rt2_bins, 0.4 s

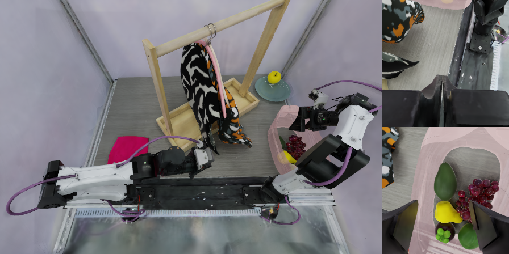R 265 -456 184, 51 31 -80, 20 -95 -23, 76. L 83 -41 220, 22 -91 -36, -97 -23 0, 0. Camera -113 16 852, 50 2 -87, -1 -100 -2

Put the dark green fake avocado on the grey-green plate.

0 128 138 69 127 137 121 34 128 128 128 128 128 128 255
